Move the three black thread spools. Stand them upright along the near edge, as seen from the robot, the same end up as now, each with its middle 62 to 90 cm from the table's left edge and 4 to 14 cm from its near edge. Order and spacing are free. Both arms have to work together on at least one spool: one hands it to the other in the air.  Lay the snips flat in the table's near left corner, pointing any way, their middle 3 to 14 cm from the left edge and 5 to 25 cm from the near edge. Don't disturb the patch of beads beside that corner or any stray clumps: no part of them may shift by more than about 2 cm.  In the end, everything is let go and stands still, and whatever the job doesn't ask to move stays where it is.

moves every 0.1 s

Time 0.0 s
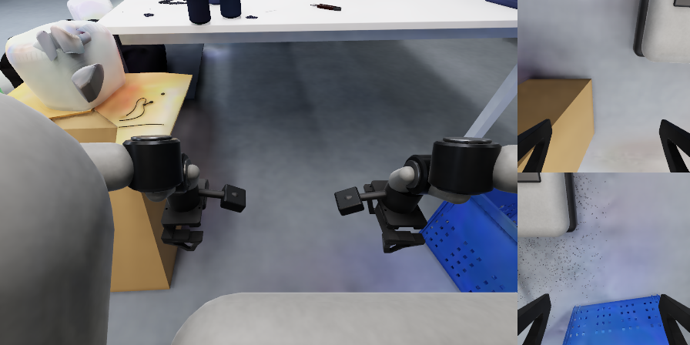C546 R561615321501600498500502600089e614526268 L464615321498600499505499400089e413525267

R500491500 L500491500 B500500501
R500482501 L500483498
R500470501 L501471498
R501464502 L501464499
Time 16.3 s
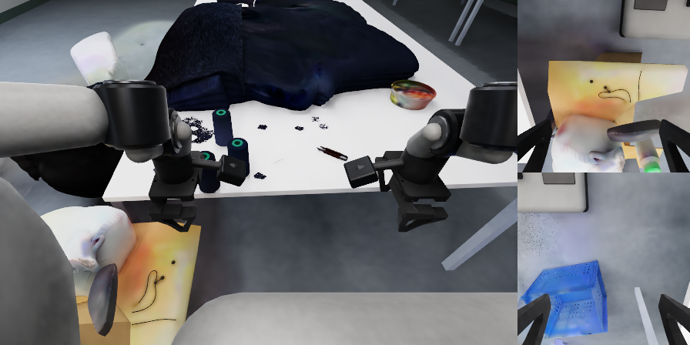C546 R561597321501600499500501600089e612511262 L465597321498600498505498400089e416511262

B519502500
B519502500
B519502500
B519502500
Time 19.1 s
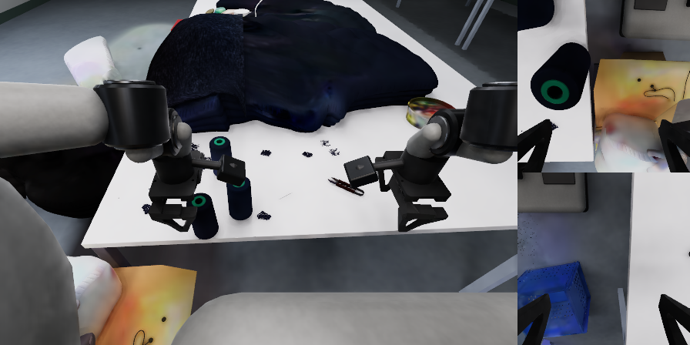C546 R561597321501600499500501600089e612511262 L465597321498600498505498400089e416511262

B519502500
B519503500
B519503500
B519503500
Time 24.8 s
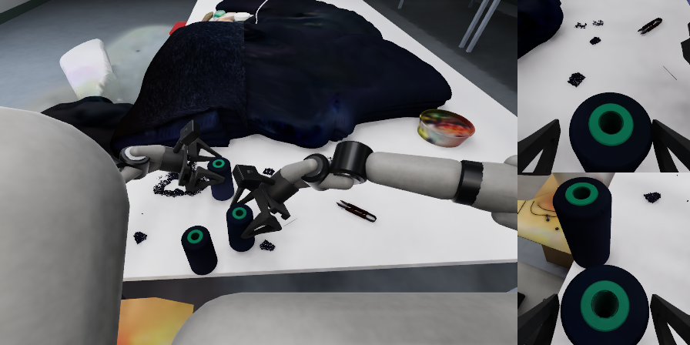C546 R487615326426561471464500593066e595555293 L476613364590541517518501402066e417550278

R501502501501501499460 L501503498499500501460
R501502501501501499460 L500503499499500501460
R501503501501501499460 L500502499500500501460
R501503501501501499460 L501502499500500501460
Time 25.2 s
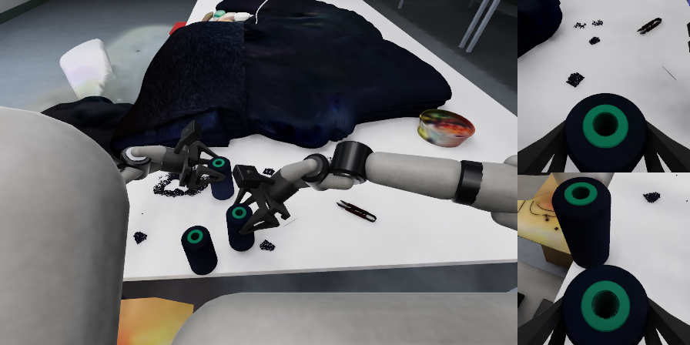C546 R486615326426561471464500593056e595555293 L476613363590541517518501402057e417550277

R501494501 L500494499
R501485500 L500485499
R500472500 L499472498
R500461501 L498460503
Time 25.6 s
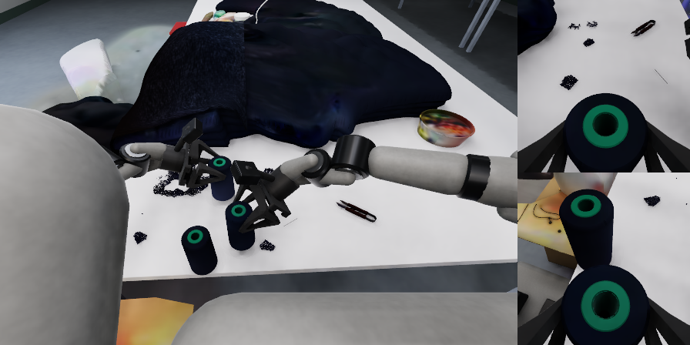C546 R486609325427562471464501593056e596553293 L477608361589542515517499401057e416546276

R500465502 L498464504
R501475503 L498473504
R501488501 L498486502
R501494500 L499493501
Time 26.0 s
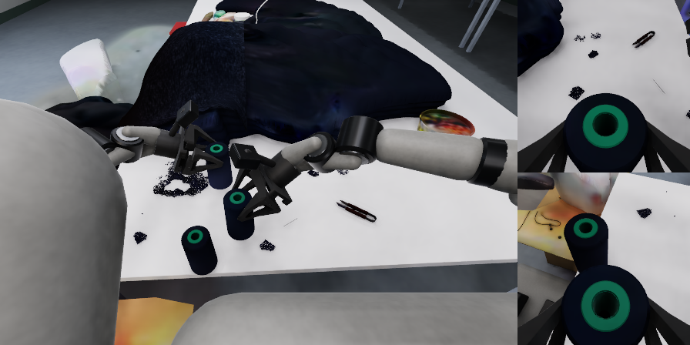C546 R486602326426562473465500594056e597548293 L476601362589542516518500402057e414541275

R500495500 L500495501
R500495500 L501495501
R500495500 L500495501
R500495499 L500496501
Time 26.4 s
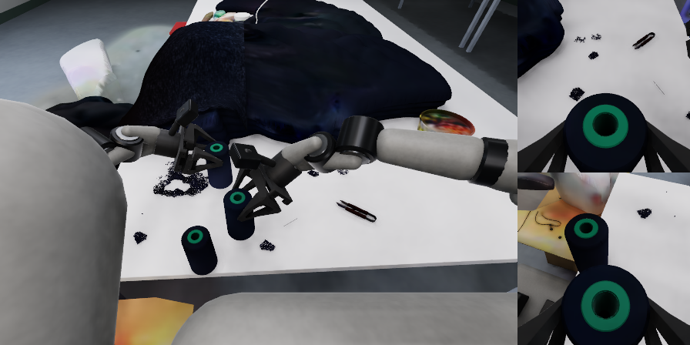C546 R487602326426562473465500594056e597548293 L476600363589542516518500402057e414541275

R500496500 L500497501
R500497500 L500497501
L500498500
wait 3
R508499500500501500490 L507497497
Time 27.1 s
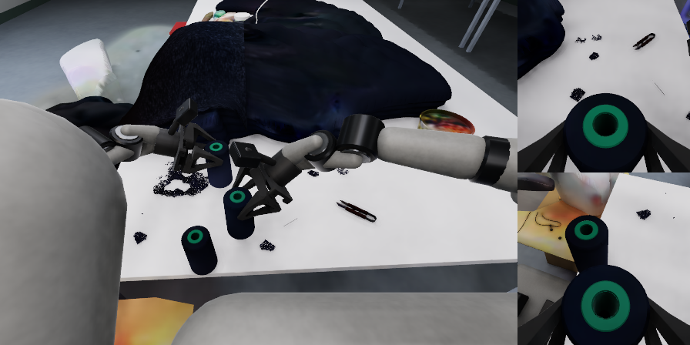C546 R487601325426562473465500594056e598547292 L476600363589542517518500402057e414540275

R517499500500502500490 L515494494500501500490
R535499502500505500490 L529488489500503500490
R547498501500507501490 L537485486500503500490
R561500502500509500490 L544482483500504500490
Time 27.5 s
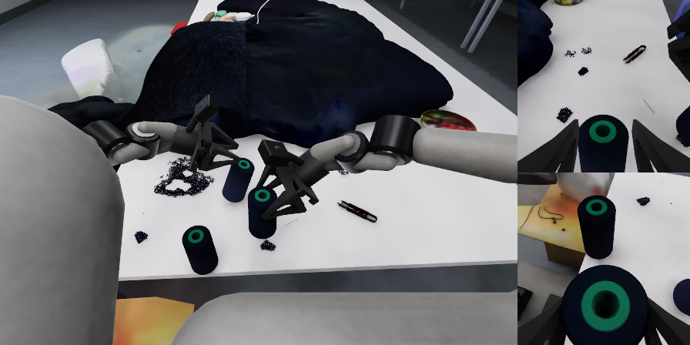C546 R498600325425562476469500595056e605542286 L487595359590541514515501401044e414538275

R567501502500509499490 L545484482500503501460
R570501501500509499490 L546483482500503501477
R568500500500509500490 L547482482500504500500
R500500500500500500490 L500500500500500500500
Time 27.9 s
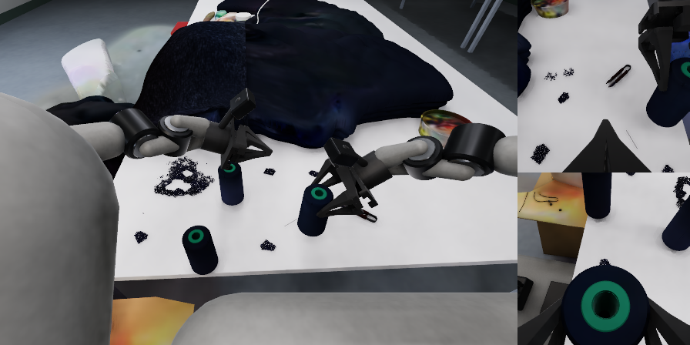C546 R526600327424563487483500599056e615530270 L506588351591541510510500401000e415535275

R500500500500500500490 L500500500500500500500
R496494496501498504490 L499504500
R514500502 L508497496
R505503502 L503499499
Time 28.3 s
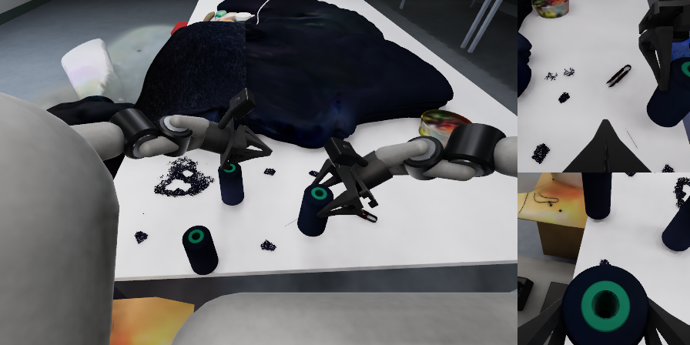C546 R525599327423562486482499598056e615531270 L505589351590542510511500401000e415535276

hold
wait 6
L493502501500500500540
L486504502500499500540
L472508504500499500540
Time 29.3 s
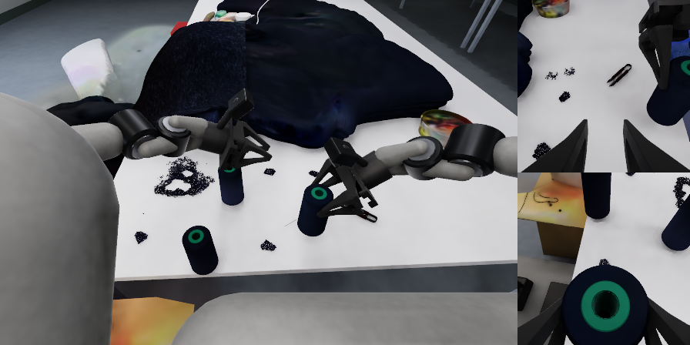C546 R525600327423562486482499598056e615531270 L503589352590542510511500401036e415535275

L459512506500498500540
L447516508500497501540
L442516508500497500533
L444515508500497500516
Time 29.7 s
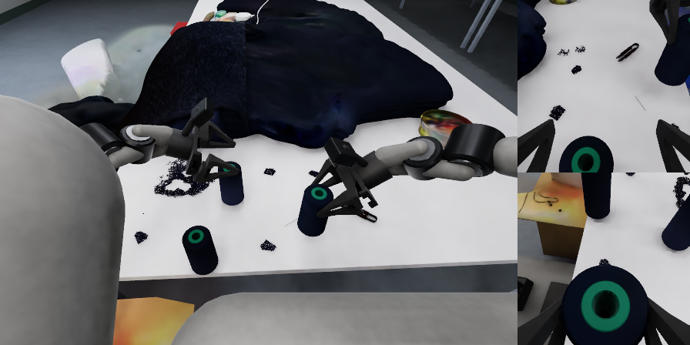C546 R525600327423562486482499598056e615531270 L483596355590542513515500401086e413536272

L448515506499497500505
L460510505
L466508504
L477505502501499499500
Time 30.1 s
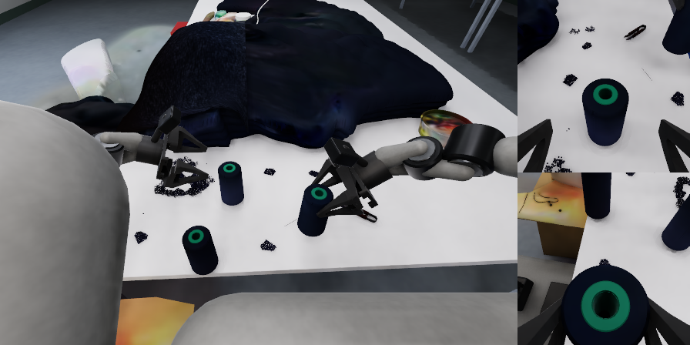C546 R525600327423562486482499598056e615531270 L469601357589543515517500401088e412537271

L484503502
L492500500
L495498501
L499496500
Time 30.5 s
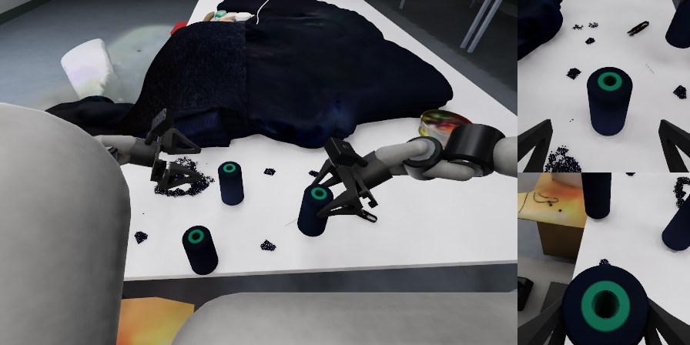C546 R525600327423562486482499598056e615531270 L465602357589543516518500402088e412538270

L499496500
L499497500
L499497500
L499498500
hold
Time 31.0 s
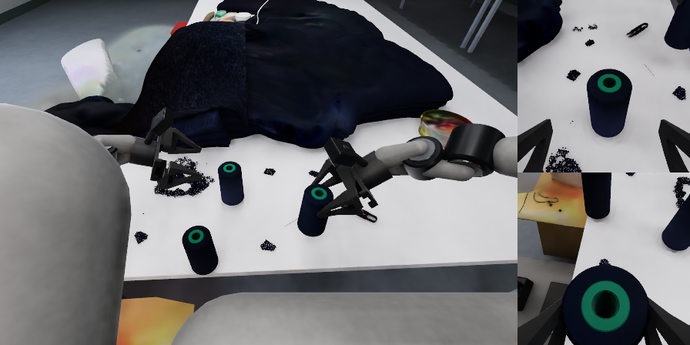C546 R525600327423562486482499598056e615531270 L465602357589542516517500402088e412539270

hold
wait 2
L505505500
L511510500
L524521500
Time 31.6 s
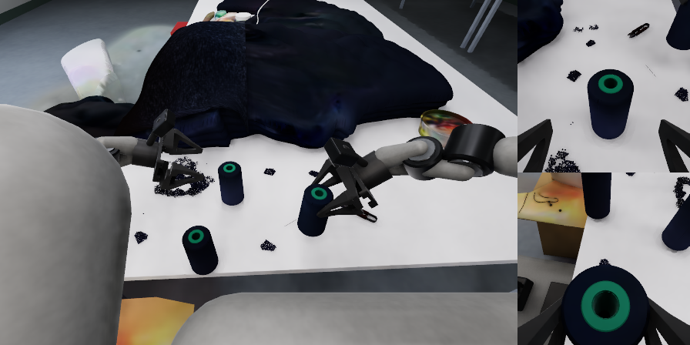C546 R525600327423562486482499598056e615531270 L467603358589541517518501402088e412540271

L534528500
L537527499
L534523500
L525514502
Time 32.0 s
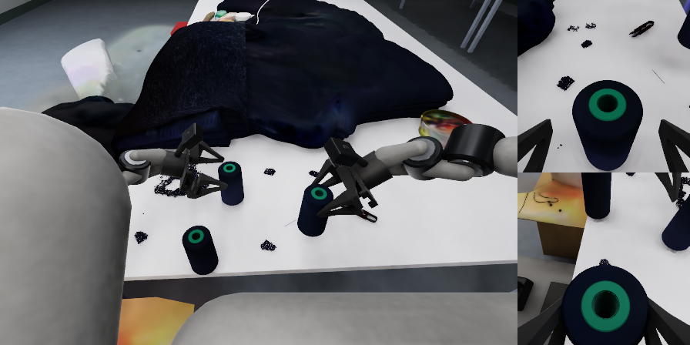C546 R525600327423562486482499598056e615531270 L478611359590541517518501402088e415547275

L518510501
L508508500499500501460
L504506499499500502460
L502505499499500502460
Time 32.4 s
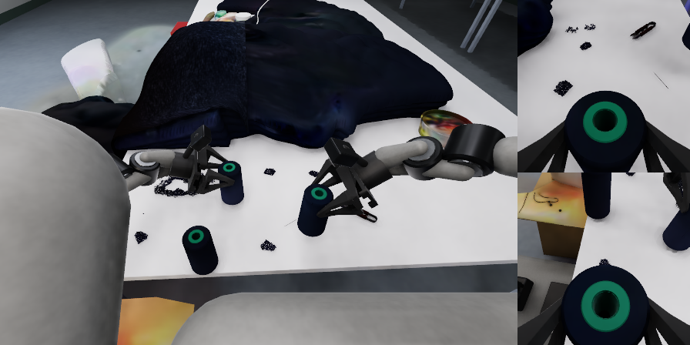C546 R525600327423562486482499598056e615531270 L482613359590540517518501402057e416549276

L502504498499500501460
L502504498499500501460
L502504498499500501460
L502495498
